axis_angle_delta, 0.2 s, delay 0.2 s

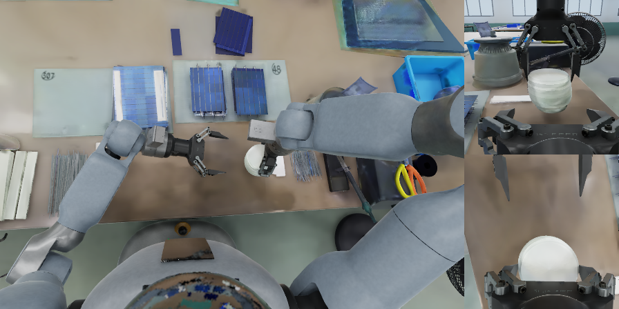R 334 -234 89, 0 0 -100, 98 -18 0, 86. L 346 -136 79, -10 -96 -26, -99 10 -1, 103. Camera 137 11 934, 24 -18 -96, -4 -98 17

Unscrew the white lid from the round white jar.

right rotation: 0.04 0.98 0.20 0.1; gripper: 7.6
left position: -1.0 -7.6 -1.7; rotation: -0.97 0.19 -0.12 2.0
